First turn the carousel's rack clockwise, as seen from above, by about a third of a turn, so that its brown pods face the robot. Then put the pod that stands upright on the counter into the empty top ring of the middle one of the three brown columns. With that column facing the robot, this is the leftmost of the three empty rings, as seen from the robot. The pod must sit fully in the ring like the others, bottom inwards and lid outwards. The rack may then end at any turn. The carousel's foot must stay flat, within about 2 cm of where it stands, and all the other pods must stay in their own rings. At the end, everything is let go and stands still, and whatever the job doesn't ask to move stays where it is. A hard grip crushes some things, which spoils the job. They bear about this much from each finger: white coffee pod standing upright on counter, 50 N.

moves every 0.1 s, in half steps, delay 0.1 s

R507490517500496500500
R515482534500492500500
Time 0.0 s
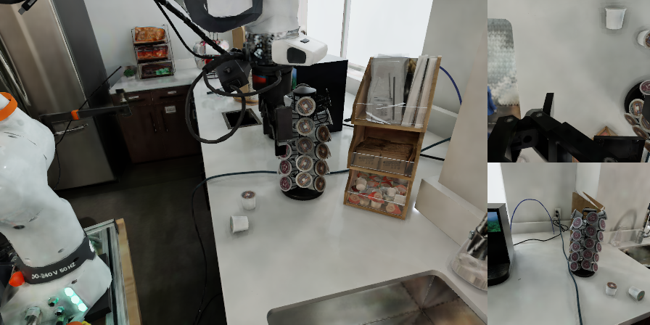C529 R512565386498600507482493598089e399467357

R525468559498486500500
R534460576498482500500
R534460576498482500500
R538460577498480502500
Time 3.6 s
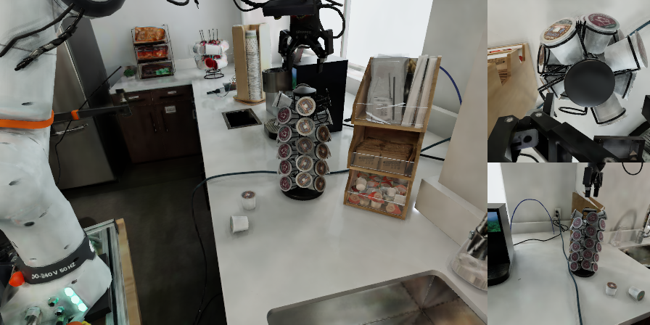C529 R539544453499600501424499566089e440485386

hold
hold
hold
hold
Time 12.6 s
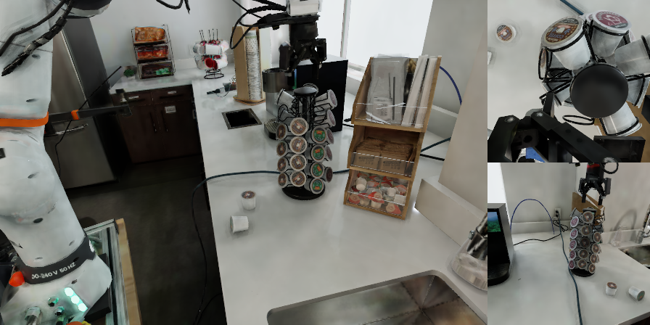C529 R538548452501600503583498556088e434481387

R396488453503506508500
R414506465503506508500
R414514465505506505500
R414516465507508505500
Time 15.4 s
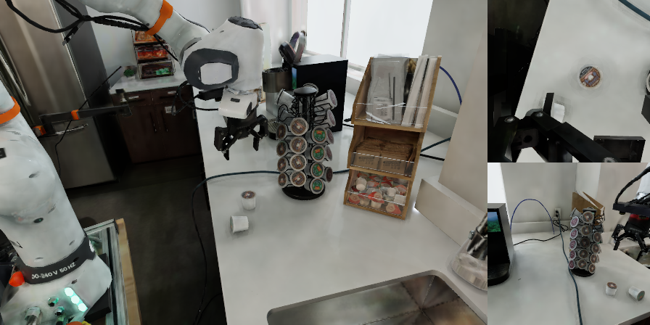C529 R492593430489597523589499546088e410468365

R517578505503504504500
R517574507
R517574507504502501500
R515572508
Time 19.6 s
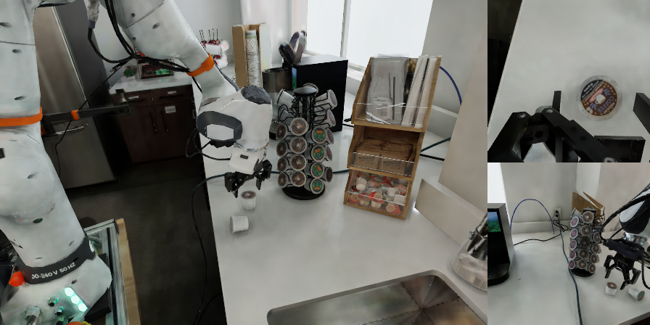C529 R493626434487595528590500543075e430478384

R507526505
R509522503
R509516503
R508512501
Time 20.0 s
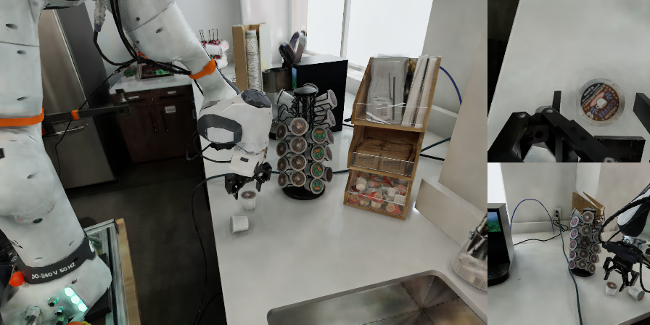C529 R493628435487595528590500543075e431479386

R508512501
R508512501
R506512501
R504510499
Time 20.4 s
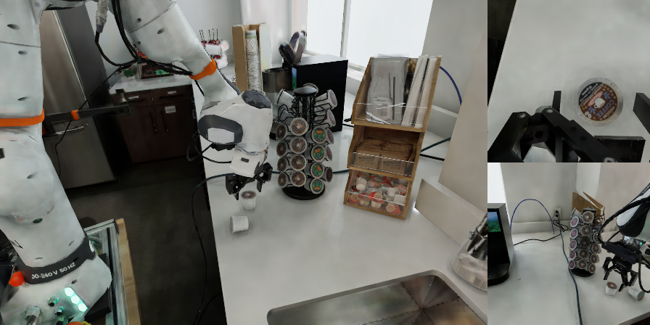C529 R493629435487595528590499543075e432480386

R502506500
hold
hold
hold
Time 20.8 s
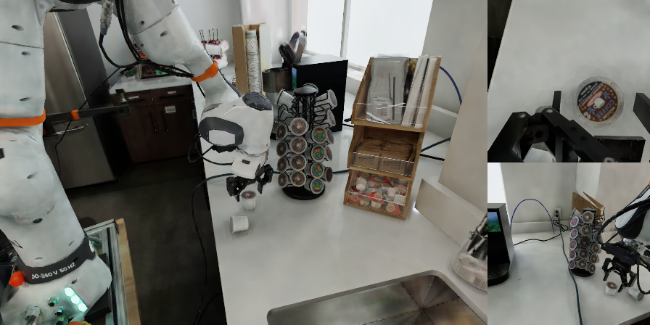C529 R494630435487595528590500543075e432480387

hold
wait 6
R498496500500500502460
R498496500500500502460
R498496500500500502460
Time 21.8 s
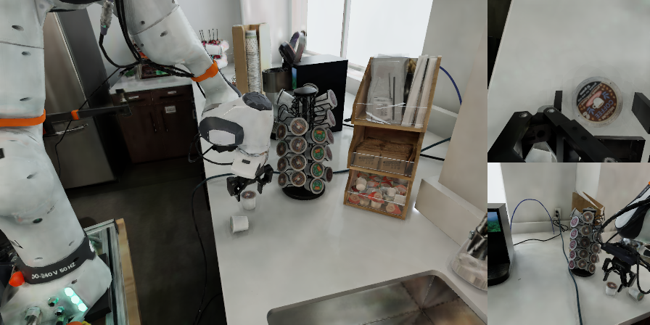C529 R494630435487595528590499543062e432480387

R498496500500500502460
R498496500500500502460
R498498500500500502460
R498498500500500502460
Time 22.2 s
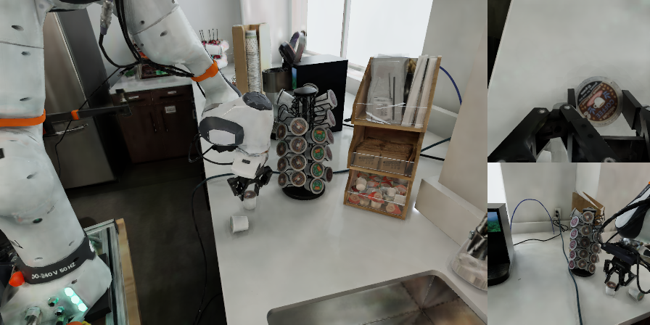C529 R494630435487595528590499543050e432480387

R498498500500500502460
hold
hold
hold
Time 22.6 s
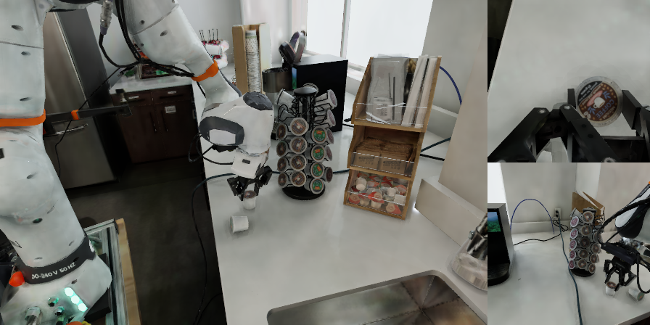C529 R494630435487595528590500543050e432480387

hold
R500476498499494496490
R500454498497488492490
R500418498493476483490
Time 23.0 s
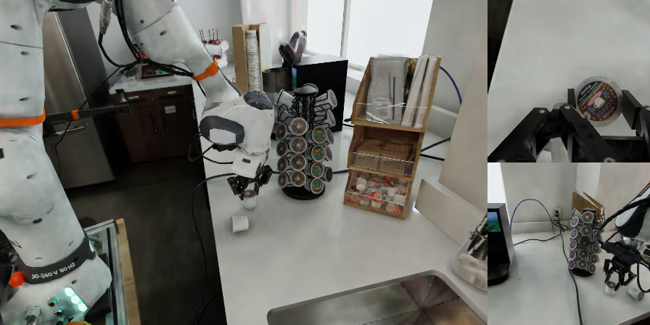C529 R494629435487595528590499544050e431480386

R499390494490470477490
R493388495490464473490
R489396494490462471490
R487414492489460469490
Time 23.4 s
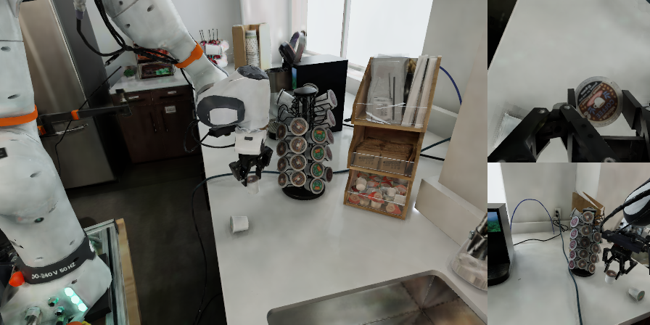C529 R497613436495597522579490560041e423474379

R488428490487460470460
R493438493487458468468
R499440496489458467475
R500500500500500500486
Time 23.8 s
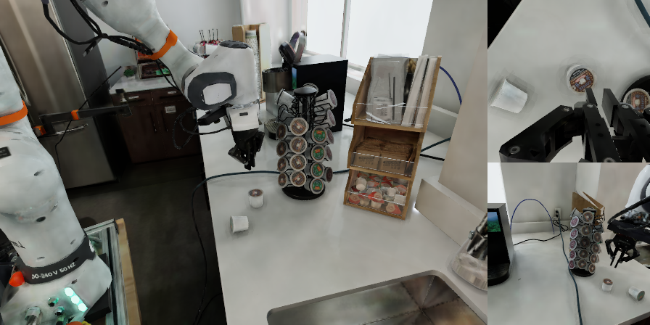C529 R497601436505599516562485577005e416470373

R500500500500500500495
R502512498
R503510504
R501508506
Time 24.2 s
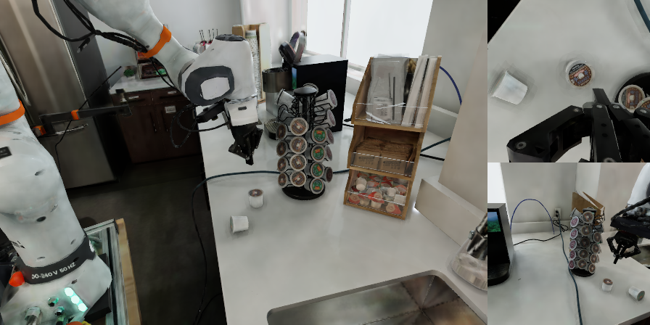C529 R497600435505599516563484576000e414469371

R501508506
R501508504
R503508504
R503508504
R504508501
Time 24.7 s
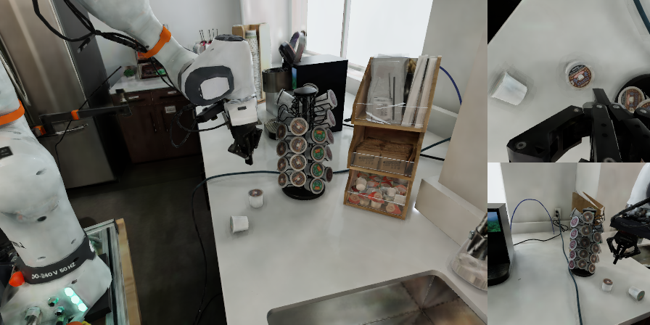C529 R497601435505599516562485577000e414469371

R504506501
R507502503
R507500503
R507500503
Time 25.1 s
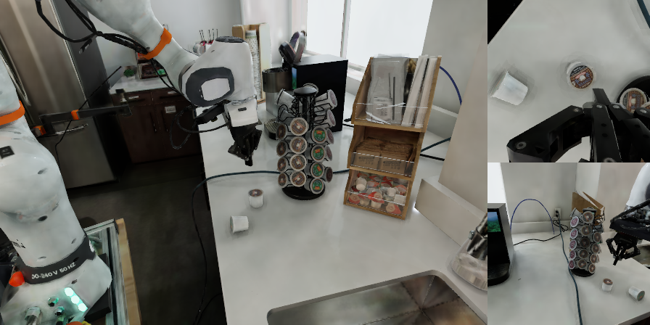C529 R497601435504599515562485577000e415470372

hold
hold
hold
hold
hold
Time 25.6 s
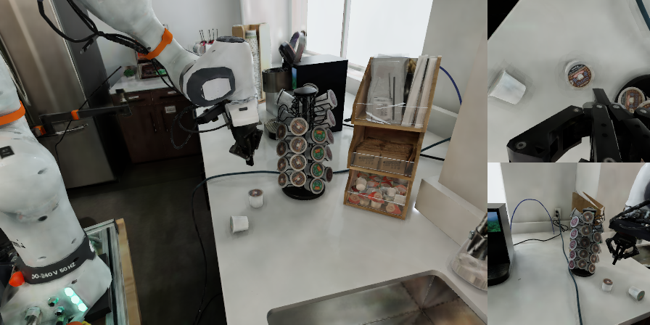C529 R498601436505599515562485577000e415470372

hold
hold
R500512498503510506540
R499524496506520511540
